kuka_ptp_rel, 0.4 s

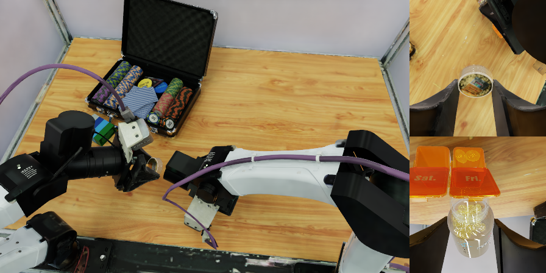R joints 69 104 64 -45 27 -92, 223 -40 63, 45 -9 -89, 33 94 7, 50. L joints -30 38 25 -20 26 16, 175 125 145, 43 -76 -48, -87 -49 0, 39. Camera -110 -17 719, 55 5 -84, 10 -99 0

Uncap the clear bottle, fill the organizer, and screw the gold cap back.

R: PTP_REL {A1 0.00, A2 0.09, A3 0.16, A4 0.22, A5 0.09, A6 -0.21}
R: GRIP(7.1)
L: GRIP(0.0)
